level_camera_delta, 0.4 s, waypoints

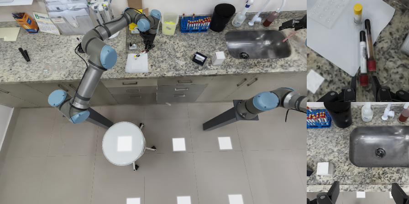R 754 640 658, -1 88 47, 100 1 0, 87. L -71 1031 848, -28 94 -20, -59 0 81, 29. Camera 1039, -1 95 32, 100 1 0

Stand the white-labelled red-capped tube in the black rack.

R500500500500500500501 L497507498500500500499
